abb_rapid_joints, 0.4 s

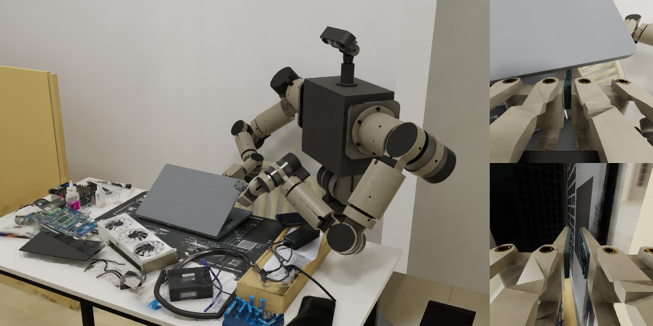R joints 136 -56 -12 104 -56 -46 21, 427 -137 35, 77 61 -17, -13 -10 -99, 8. L joints -124 -86 143 -103 -63 66 -14, 369 15 89, -9 -86 -51, -74 -28 61, 0. Camera 948 1613 831, -32 -88 -34, -94 34 0
T_ROB_R: MoveAbsJ [135.7,-56.4,-12.2,104.4,-56.2,-45.9,21.2], vmax, fine, tool0;
T_ROB_R: g_MoveTo 8.1;
T_ROB_L: MoveAbsJ [-124.3,-86.4,142.7,-102.9,-63.4,66.4,-14.5], vmax, fine, tool0;
T_ROB_L: g_MoveTo 0.0;

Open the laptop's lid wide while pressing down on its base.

T_ROB_R: MoveAbsJ [135.6,-56.4,-12.2,104.4,-56.2,-45.9,21.1], vmax, fine, tool0;
T_ROB_R: g_MoveTo 10.3;
T_ROB_L: MoveAbsJ [-126.6,-85.6,141.9,-105.2,-63.1,67.5,-18.5], vmax, fine, tool0;
